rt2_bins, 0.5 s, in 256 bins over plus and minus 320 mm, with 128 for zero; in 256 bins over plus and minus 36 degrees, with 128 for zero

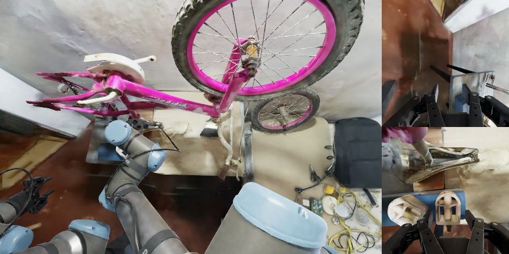R 470 211 114, 2 0 -100, -3 -100 0, 73. L 291 598 142, 47 2 -88, 88 4 47, 56. Camera 348 -30 923, 28 3 -96, 4 -100 -2

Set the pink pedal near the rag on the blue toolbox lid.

0 125 128 138 128 128 128 43 128 128 128 128 128 128 92
